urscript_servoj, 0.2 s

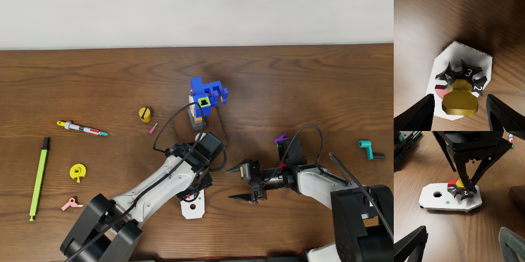R joints 8 97 34 -12 -67 -74, 231 -64 80, -2 93 -38, 100 2 1, 69. L joints -42 100 65 -55 0 -67, 229 52 67, 0 0 -100, 43 -90 0, 49. Camera 50 42 932, 38 -1 -93, -3 -100 0
servoj([0.1337, 1.6901, 0.5892, -0.2048, -1.1724, -1.2948]) # right
rq_move(58) # right
servoj([-0.7266, 1.7522, 1.1312, -0.9582, 0.0055, -1.1656]) # left
rq_move(117) # left

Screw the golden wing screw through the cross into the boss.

rq_move(55) # right
servoj([-0.7264, 1.7522, 1.1306, -0.9582, 0.0041, -1.1656]) # left
rq_move(130) # left
